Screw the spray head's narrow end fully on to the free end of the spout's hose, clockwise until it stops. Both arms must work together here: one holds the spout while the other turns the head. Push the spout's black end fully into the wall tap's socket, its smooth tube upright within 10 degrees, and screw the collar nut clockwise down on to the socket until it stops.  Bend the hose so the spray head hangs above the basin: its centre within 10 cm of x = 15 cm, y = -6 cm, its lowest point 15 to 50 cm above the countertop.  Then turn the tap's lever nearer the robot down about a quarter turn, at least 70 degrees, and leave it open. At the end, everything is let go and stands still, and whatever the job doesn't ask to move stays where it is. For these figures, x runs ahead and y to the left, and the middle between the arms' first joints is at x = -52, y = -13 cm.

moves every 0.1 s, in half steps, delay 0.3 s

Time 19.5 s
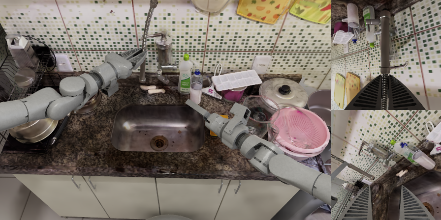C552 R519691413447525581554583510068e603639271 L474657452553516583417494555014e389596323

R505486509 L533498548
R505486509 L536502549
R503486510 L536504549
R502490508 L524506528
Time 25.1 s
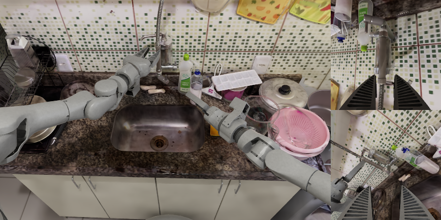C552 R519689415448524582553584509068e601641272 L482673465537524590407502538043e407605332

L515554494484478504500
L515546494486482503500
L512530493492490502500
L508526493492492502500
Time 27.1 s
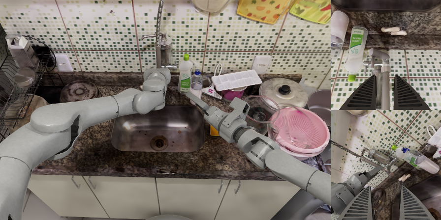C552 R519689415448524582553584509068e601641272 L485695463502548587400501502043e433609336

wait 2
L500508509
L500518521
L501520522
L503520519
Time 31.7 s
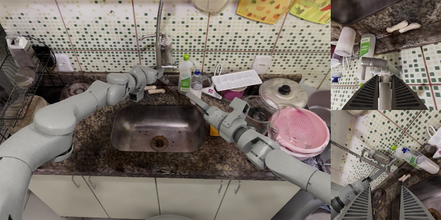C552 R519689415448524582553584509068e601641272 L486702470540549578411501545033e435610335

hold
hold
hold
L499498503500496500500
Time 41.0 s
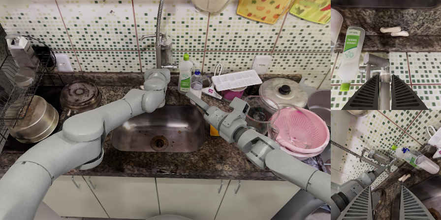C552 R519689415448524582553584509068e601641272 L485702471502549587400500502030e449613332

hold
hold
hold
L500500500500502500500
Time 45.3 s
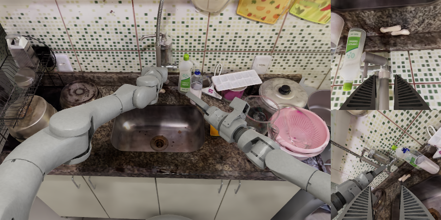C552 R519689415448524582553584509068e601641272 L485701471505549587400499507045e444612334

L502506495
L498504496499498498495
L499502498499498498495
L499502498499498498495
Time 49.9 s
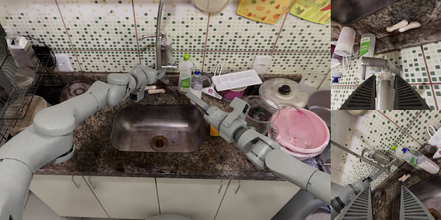C552 R519689415448524582553584509068e601641272 L486702470539549578411500545044e434611335

L500498500494480501500
L503496501494476501500
L508498498497474499500
L509500495499474498500
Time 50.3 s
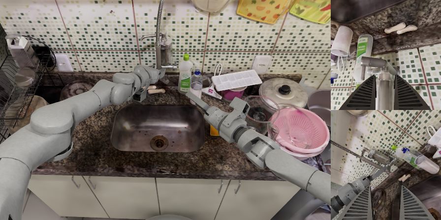C552 R519689415448524582553584509068e601641272 L485702471529552580406499534044e433609335

L510506492501476497500
L511506494503476496500
L506506494503478496500
L506508494504480498500
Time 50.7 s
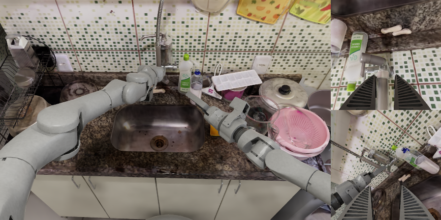C552 R519689415448524582553584509068e601641272 L485701471514552584402499517044e438610335

L504508495504484498500
L506508494504488498500
L503506494501494497500
L502504495e497502499
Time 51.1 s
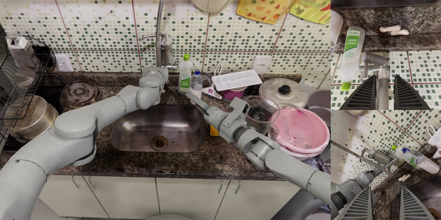C552 R519689415448524582553584509068e601641272 L485701471503549587400500504044e446612333

L498502496499498498495
L497500499500498500495
L498500501500498500495
L497500499500498500495
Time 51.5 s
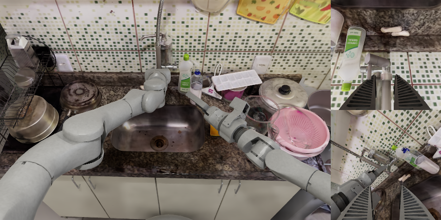C552 R519689415448524582553584509068e601641272 L486702471502548587400500502043e449613332

L501502497499500498495
L500502500500500500495
L496500502500500500495
L502500499500500500495
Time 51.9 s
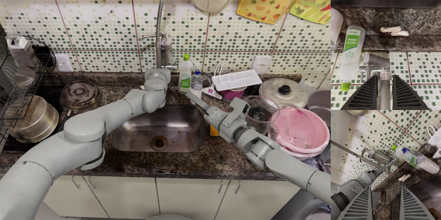C552 R519689415448524582553584509068e601641272 L486702470502549587400501502035e450613332

L502500499500500500495
L502500499500500500495
L502500499500500500495
L500500500500500500495
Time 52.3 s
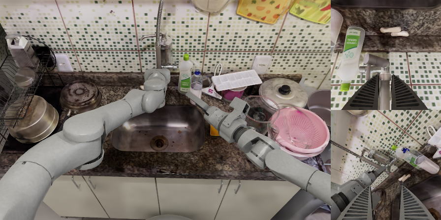C552 R519689415448524582553584509068e601641272 L485702471501548587400500501030e449613332

L500500500500500500509
hold
hold
hold
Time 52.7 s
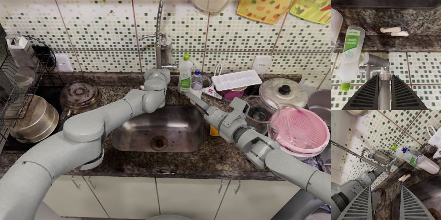C552 R519689415448524582553584509068e601641272 L485702470501548587400500501029e449613332

L500500500500504500500
L502500499500506500500
L503500501500510500500
L503500501500514500500
L502500499499518503500
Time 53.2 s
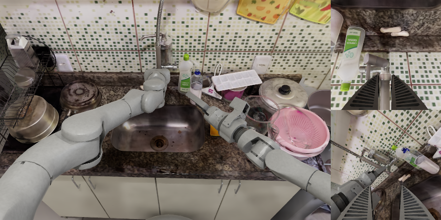C552 R519689415448524582553584509068e601641272 L485702470503548587400501503030e447613333

L502500499499522503500
L502500499500524500500
L502500499500524500500
L502498499500524500500
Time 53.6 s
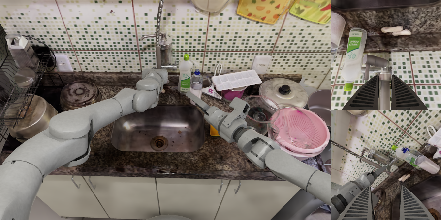C552 R519689415448524582553584509068e601641272 L486702471510549587401501512030e440613334

L502498499501524502500
L502498499501522502500
L502498499500522500500
L502498499500520500500
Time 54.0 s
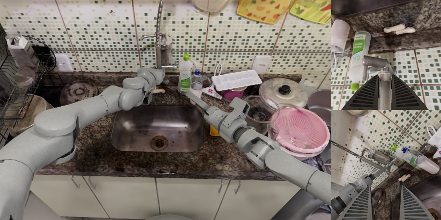C552 R519689415448524582553584509068e601641272 L486702471526548584404501529030e433611335

L502498499501516502500
L502500499499512503500
L502500499500510500500
hold
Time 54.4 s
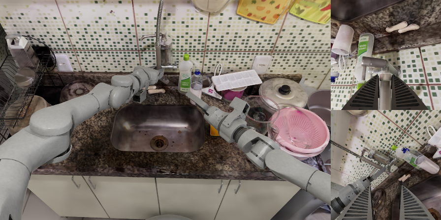C552 R519689415448524582553584509068e601641272 L486702470536548580409501540030e432611335

hold
L502500499501500502516
L502500499501500502516
L498500501501500502510
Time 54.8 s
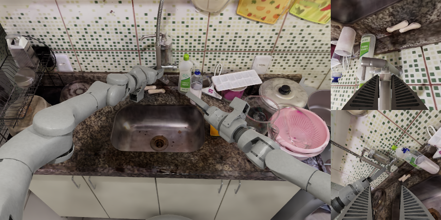C552 R519689415448524582553584509068e601641272 L486702470540549578411501545030e434611335

L496500502
hold
hold
hold
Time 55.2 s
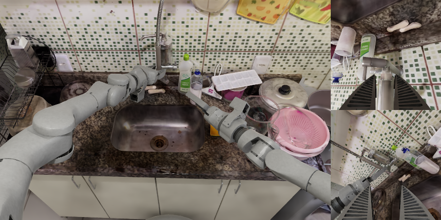C552 R519689415448524582553584509068e601641272 L487702470540548578411501545044e433611335

L500500500498498501500
L500500500496494502500
L500498500494488501500
L500496500494482501500
L500496500496480500500
L502498499495478498500
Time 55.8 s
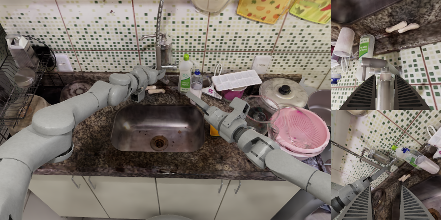C552 R519689415448524582553584509068e601641272 L486702470536550579409499542044e433610335

L504500498495476498500
L509502495497474499500
L511506494499476498500
L510508492503476496500
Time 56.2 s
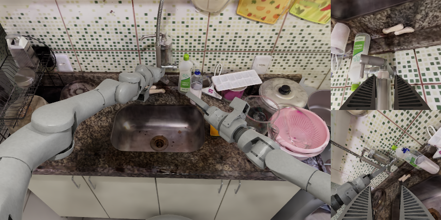C552 R519689415448524582553584509068e601641272 L485701471522552582403500526044e435609335

L504506495505478497500
L506510494504480498500
L504508495503486496500
L508508493501490497500e534512488
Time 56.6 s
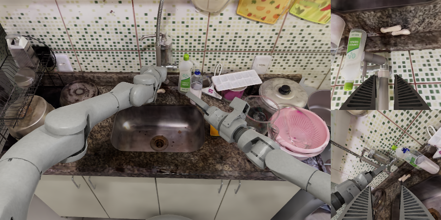C552 R519689415448524582553584509068e601641272 L485701471509551586401499511044e441610335

L500508496499494498500
L502508495
L498506496500498500495
L498506496500498500495
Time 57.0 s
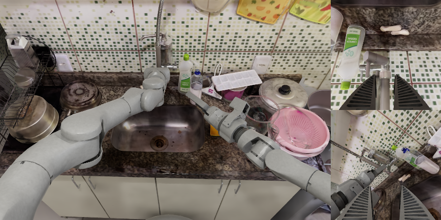C552 R519689415448524582553584509068e601641272 L486701471502548587400501502044e448613333

L499504498500498500495
L500500500500500500495
L500498500500500500495
L500500500500500500495
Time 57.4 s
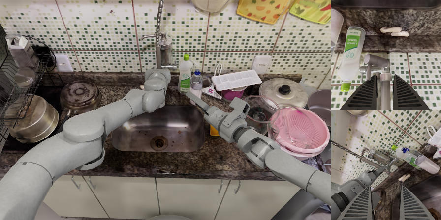C552 R519689415448524582553584509068e601641272 L486702471502549587400500502040e449613332

L500500500500500500495
L500500500500500500495
L502500499500500500495
L502500499500500500495
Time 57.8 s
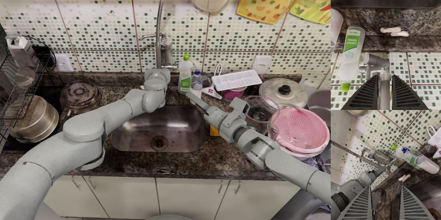C552 R519689415448524582553584509068e601641272 L485702471501549587400500501032e449613332

L502500499500500500495
L502500499500500500509
hold
hold
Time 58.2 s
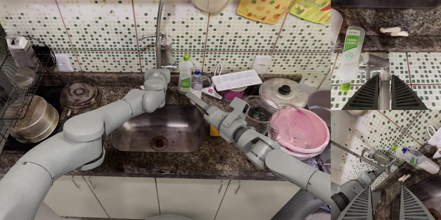C552 R519689415448524582553584509068e601641272 L485702471501549587400500501030e449613332

hold
L502500499500504500500
L502500499500506500500
L500500500500510500500
L501500502500514500500
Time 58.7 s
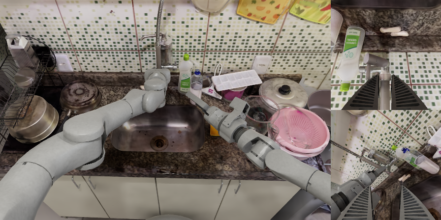C552 R519689415448524582553584509068e601641272 L485702470502549587400500502030e448613332

L503500501500518500500
L503500501500520500500
L502500499498522501500
L502498499498524501500
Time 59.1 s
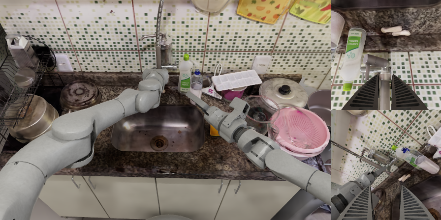C552 R519689415448524582553584509068e601641272 L485702471509548587401501510030e441613334

L502498499500524500500
L503498501500524500500
L503498501500522500500
L502498499500522500500
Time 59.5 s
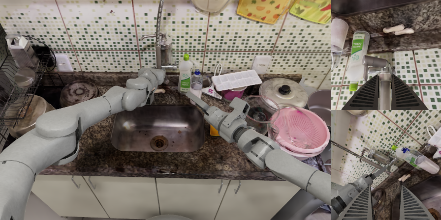C552 R519689415448524582553584509068e601641272 L486702470521549585403501524030e434612335

L502498499500518500500
L503498501500516500500
L503498501501512502500
L503498501501508502500
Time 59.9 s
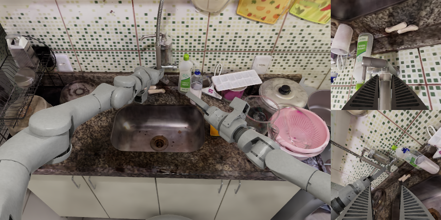C552 R519689415448524582553584509068e601641272 L486702470533549581407501538030e431611335

hold
hold
L503498501500502500516
L503498501500502500516
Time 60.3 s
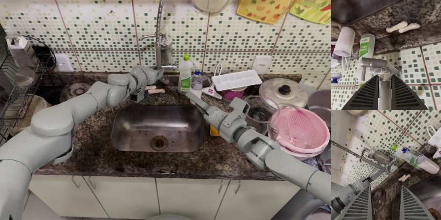C552 R519689415448524582553584509068e601641272 L486702470539549578410501544030e433611335

L498498501501500502510
L496500502
hold
hold
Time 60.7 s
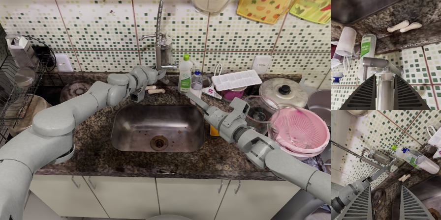C552 R519689415448524582553584509068e601641272 L487702470540549578411501545044e433611335

hold
L498498501498496501500
L498498501498494501500
L500498500496488500500
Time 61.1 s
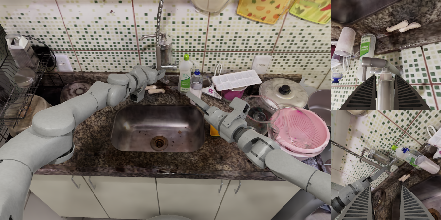C552 R519689415448524582553584509068e601641272 L486702470539549578411500545044e433611335

L498498501494482501500
L502498499494480501500
L504498498493476499500
L507500496495474498500
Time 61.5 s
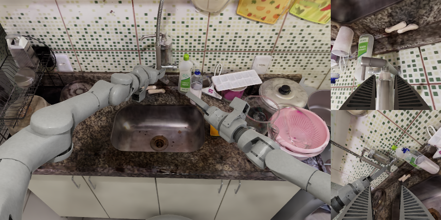C552 R519689415448524582553584509068e601641272 L486702471534550579408499540044e433610335

L510500497499476498500
L510506492502476499500
L506508494504476498500
L506508494503478496500
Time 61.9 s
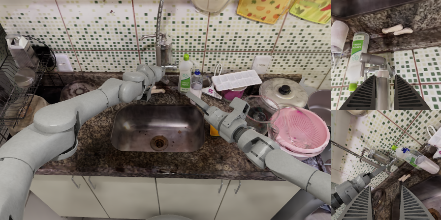C552 R519689415448524582553584509068e601641272 L485701471520553583403500523044e435609335

L503508494503480496500
L505508493504484498500
L505508493502488499500
L503508494499494498500
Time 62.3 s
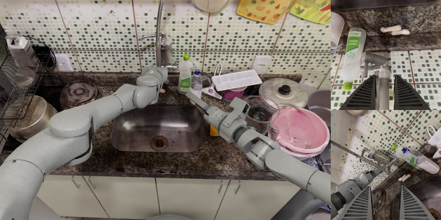C552 R519689415448524582553584509068e601641272 L485701471506549587400500507044e444612334

L503506496
L498504496499498498495
L500506496499498498495
L498506496499498498495
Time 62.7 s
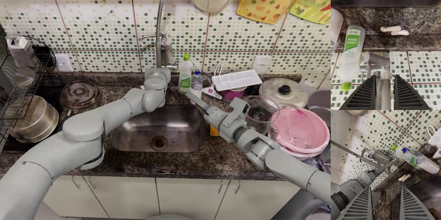C552 R519689415448524582553584509068e601641272 L486701471502548588400500502044e449613332

L499504498499498498495
L500500500500500500495
L500500500500500500495
L500500500500500500495
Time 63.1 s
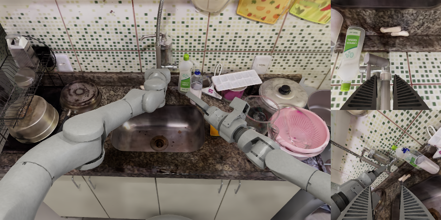C552 R519689415448524582553584509068e601641272 L486702471502549587400500502038e449613332

L500500500500500500495
L500500500500500500495
L502500499500500500495
L502500499500500500495
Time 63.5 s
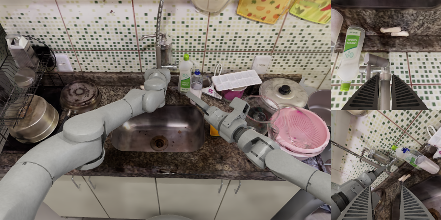C552 R519689415448524582553584509068e601641272 L485702471501549587400500501030e449613332

L502500499500500500495
L502500499500500500509
hold
hold
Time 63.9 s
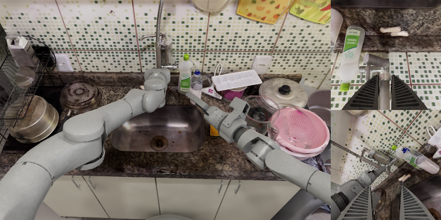C552 R519689415448524582553584509068e601641272 L485702471501549587400500501029e449613332

hold
L502500499500504500500
L502500499500506500500
L503500501500510500500
L503500501500514500500
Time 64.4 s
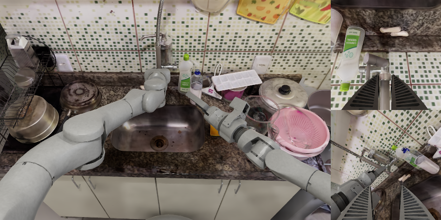C552 R519689415448524582553584509068e601641272 L485702470502549587400500502030e448613332

L503500501501518502500
L503500501499522503500
L502500499499524503500
L502498499500524500500
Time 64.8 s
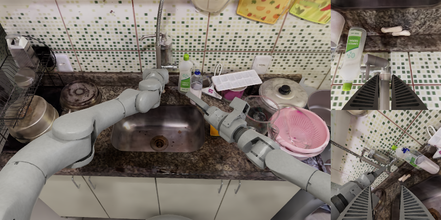C552 R519689415448524582553584509068e601641272 L485702471509548587400501510030e441613334

L502498499500524500500
L503498501499524503500
L503498501499524503500
L503498501501522502500
